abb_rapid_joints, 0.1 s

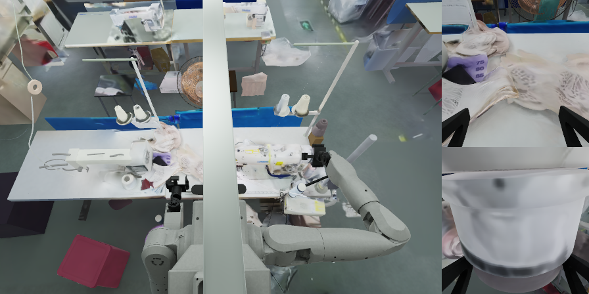R joints -58 -90 79 99 0 -9 34, 553 -583 211, 56 0 -83, 83 -2 56, 90. L joints -30 4 4 -125 4 25 -1, 456 255 135, 94 2 -34, 1 -100 -2, 89. Camera -117 -10 1471, 51 0 -86, -2 -100 -1
T_ROB_R: MoveAbsJ [-58.3,-90.1,79.3,98.6,-0.2,-8.9,34.2], vmax, fine, tool0;
T_ROB_R: g_MoveTo 90.0;
T_ROB_L: MoveAbsJ [-30.1,4.2,3.7,-125.1,4.5,25.1,-0.6], vmax, fine, tool0;
T_ROB_L: g_MoveTo 89.5;

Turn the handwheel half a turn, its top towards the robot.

T_ROB_R: MoveAbsJ [-58.3,-90.0,79.2,98.5,-0.1,-8.5,35.2], vmax, fine, tool0;
T_ROB_R: g_MoveTo 86.5;
